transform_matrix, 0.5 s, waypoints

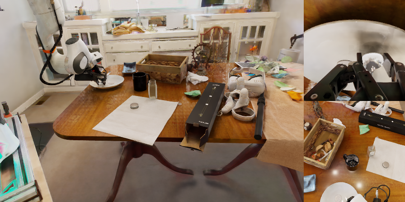R 536 428 26, 41 29 -86, -64 76 -5, 38. Camera 135 -682 470, 51 72 -46, 80 -60 -4
matrix: -0.644 -0.644 0.412 0.536 -0.575 0.763 0.294 0.428 -0.504 -0.047 -0.862 0.026; gripper: 0.038

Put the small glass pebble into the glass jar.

matrix: -0.647 -0.643 0.409 0.534 -0.575 0.765 0.292 0.426 -0.501 -0.046 -0.864 0.034; gripper: 0.049
